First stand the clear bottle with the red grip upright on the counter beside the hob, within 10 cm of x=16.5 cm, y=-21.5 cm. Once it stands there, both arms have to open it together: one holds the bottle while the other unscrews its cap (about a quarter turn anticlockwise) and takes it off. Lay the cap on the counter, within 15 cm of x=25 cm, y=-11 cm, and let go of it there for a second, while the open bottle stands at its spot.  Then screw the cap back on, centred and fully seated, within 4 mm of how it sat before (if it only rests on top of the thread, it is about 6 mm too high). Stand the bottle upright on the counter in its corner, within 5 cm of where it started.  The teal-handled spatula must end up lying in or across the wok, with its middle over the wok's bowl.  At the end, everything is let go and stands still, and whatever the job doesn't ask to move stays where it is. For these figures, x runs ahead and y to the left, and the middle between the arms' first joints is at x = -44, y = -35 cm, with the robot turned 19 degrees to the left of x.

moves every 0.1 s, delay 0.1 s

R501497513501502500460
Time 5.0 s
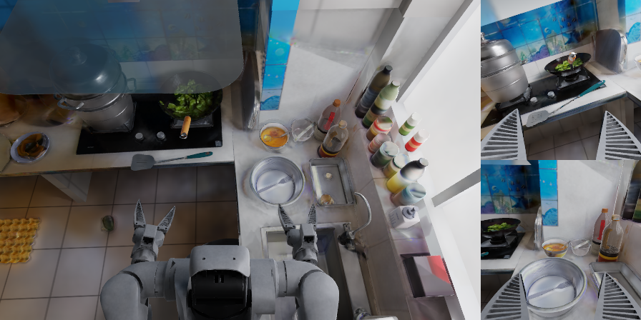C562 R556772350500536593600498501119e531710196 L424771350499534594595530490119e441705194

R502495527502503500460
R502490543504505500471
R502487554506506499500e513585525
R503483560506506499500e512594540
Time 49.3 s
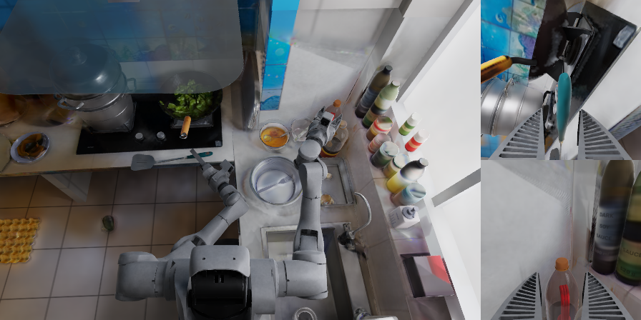C562 R604760452548531582586499449069e553772311 L447816431442520579532595499032e449771311

L500500500500500500468
L500500500500500500483
L500500500500500500484
L500500500500500500484
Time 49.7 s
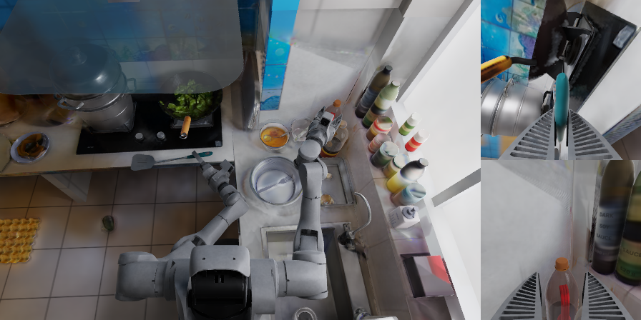C562 R604760452548531582586499449069e553772311 L448816431442520579532595499016e449771310

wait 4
L501488497
L502475493500500501490
L505460483501500504490
L507454474500500505490
L511456468500500505490
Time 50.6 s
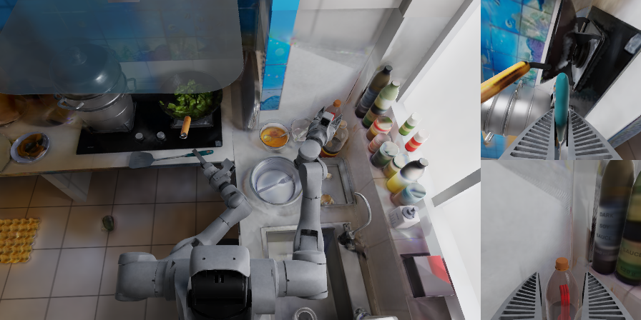C562 R604760452548531582586499449069e553772311 L449802427441516579528596501016e450772305

L516457460498500506490e536506447
L519451455498500507490e536502446
L520446454498501507490e531500449
L521440457499502507490e527498453
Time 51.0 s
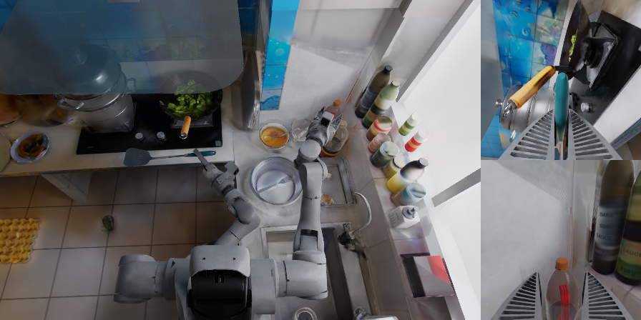C562 R604760452548531582586499449069e553772311 L454787417441512580520598500016e459774293

L523436461499502508490e523496457
L523435471499504508490e516497469
L524436481499505507490e509498478
L524445504500509506490
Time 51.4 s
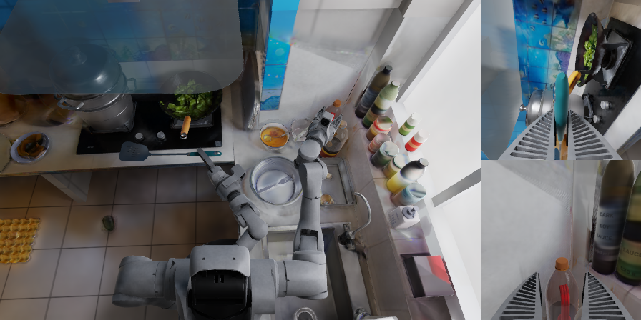C562 R604760452548531582586499449069e553772311 L461767408443507582511599499016e464773283

L523458525500512505490
L519478542501513503490
L515492551501513501490e466507546
L512501555501513499490e458506553
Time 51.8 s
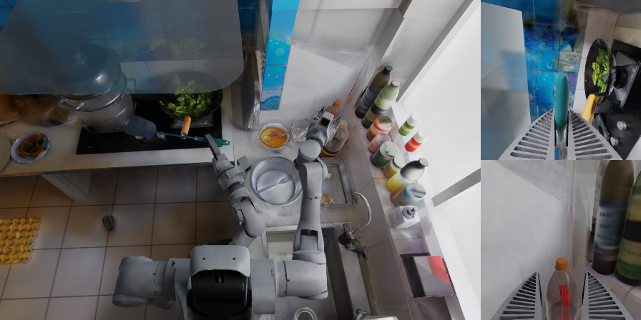C562 R604760452548531582586499449069e553772311 L471757421460507591506600495016e459774287

L510501556503513499490
L508508554503512499490
L506514552501512498490
L505521550500513498490
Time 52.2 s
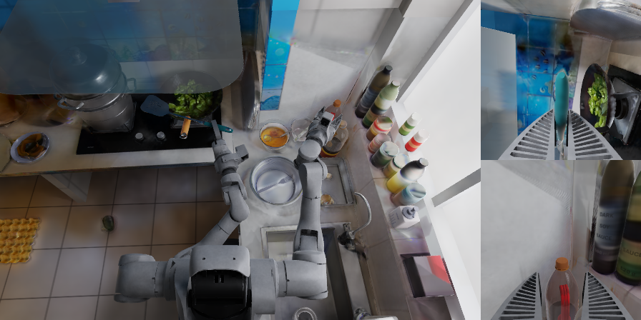C562 R604760452548531582586499449069e553772311 L475764443477508597510599494016e445775302

L505523548500513497490
L505526546499512497490
L506527546499512497490
L506530543499512497490
